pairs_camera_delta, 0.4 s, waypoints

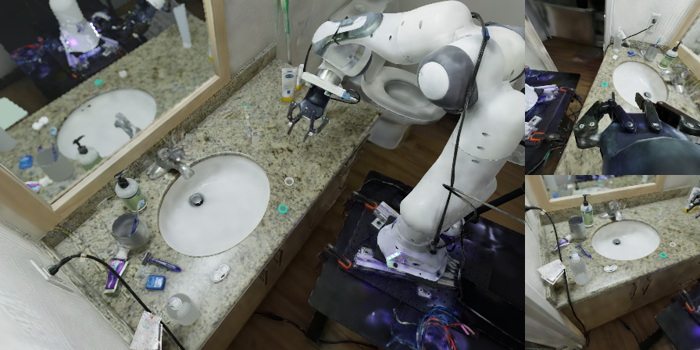R 112 -127 1037, -47 88 5, -86 -47 18, 51. Camera 974, 0 -53 -85

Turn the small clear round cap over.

position x=+6 y=+103 z=+58 rotation rx=-8.3 ry=+11.1 rz=+16.7 grip=+1
